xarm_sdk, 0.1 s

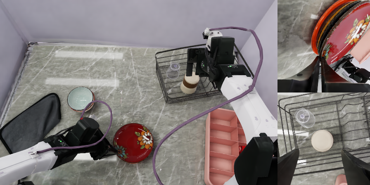R 483 -270 202, 76 6 -65, 8 -100 0, 82. L 184 50 57, 29 -54 -79, 40 -68 62, 6. Camera 4 -38 827, 49 0 -87, 3 -100 2
right.set_servo_cartesian([482.9, -269.7, 201.8, -179.9, -49.7, 4.5])
right.set_gripper_position(805)
left.set_servo_cartesian([183.9, 50.1, 56.6, 142.0, 1.3, 29.9])
left.set_gripper_position(63)

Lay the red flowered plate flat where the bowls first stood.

right.set_servo_cartesian([478.2, -269.7, 197.0, -179.7, -49.3, 4.2])
left.set_servo_cartesian([183.9, 50.0, 56.6, 142.0, 1.3, 29.9])
left.set_gripper_position(0)
